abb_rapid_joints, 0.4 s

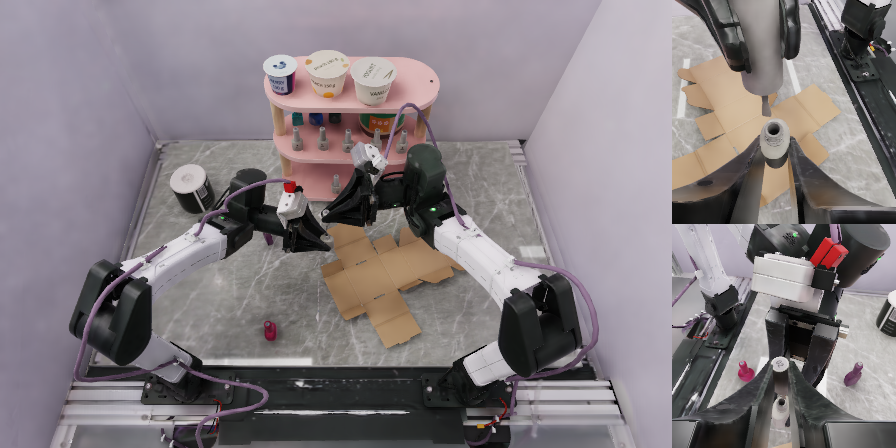R joints 26 84 64 20 -74 1, 255 0 323, -18 98 0, 98 18 -1, 13. L joints -29 86 56 5 70 22, 251 3 224, -17 -98 -14, -99 17 2, 19. Camera -187 -25 966, 54 1 -84, 1 -100 0
T_ROB_R: MoveAbsJ [25.6,83.8,64.1,19.7,-73.9,1.1], vmax, fine, tool0;
T_ROB_R: g_MoveTo 13.0;
T_ROB_L: MoveAbsJ [-28.7,86.3,56.4,5.2,70.1,22.1], vmax, fine, tool0;
T_ROB_L: g_MoveTo 19.0;

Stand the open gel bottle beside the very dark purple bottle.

T_ROB_R: MoveAbsJ [25.7,83.6,73.2,10.1,-73.8,0.8], vmax, fine, tool0;
T_ROB_R: g_MoveTo 0.0;
T_ROB_L: MoveAbsJ [-25.9,87.9,45.1,18.5,68.3,21.6], vmax, fine, tool0;
T_ROB_L: g_MoveTo 0.0;
